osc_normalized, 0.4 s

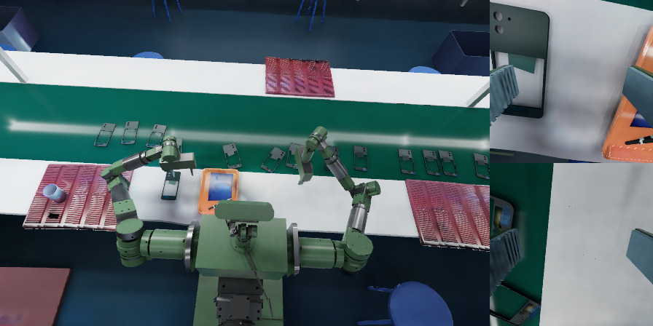R 443 -269 53, 0 0 -100, -99 -17 0, 86. L 397 313 85, 0 0 -100, 17 -99 0, 86. Camera -193 2 1247, 50 1 -87, 5 -100 2

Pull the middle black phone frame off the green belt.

[0.000, -0.003, -0.001, 0.000, 0.000, 0.000, -0.98, 0.152, -0.184, -0.049, -0.036, 0.020, 0.045, -1.00]
